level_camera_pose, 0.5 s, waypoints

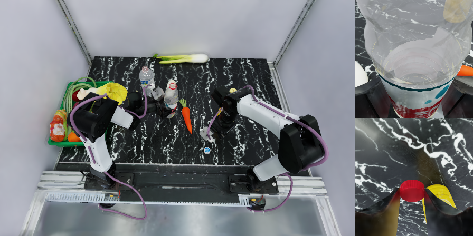R 199 787 419, -17 98 -5, -67 -8 74, 30. L -30 776 544, 91 12 40, 40 5 -91, 53. Camera 884, 0 85 52, 100 0 0
R550697355483598495433492574030 L492694386591512540540505409053

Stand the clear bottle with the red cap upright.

R556710353499600499432500574000 L491697386598502522522499402013
